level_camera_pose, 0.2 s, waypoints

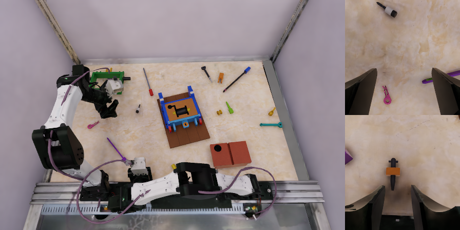R -153 918 237, -2 49 87, 100 -5 5, 37. L -291 787 491, 54 80 26, 43 0 -90, 80. Camera 945, -3 87 49, 100 3 0
R462730309498549587600495505037 L427697373554580526543500410080

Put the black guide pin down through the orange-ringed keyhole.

R460730313497550586600499504037
